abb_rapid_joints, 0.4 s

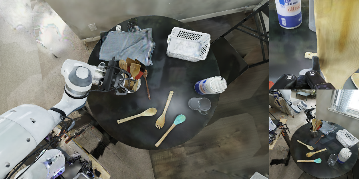R joints -6 29 18 -114 -94 115 -41, 673 -77 302, 43 -80 -41, -88 -47 0, 52. Camera 620 -129 1005, 6 5 -100, 66 -75 0
MoveAbsJ [-6.3,29.3,17.5,-113.9,-93.7,115.3,-41.4], vmax, fine, tool0;
g_MoveTo 51.8;

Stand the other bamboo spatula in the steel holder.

MoveAbsJ [-4.4,37.0,15.8,-108.9,-98.1,113.9,-36.7], vmax, fine, tool0;
g_MoveTo 12.1;
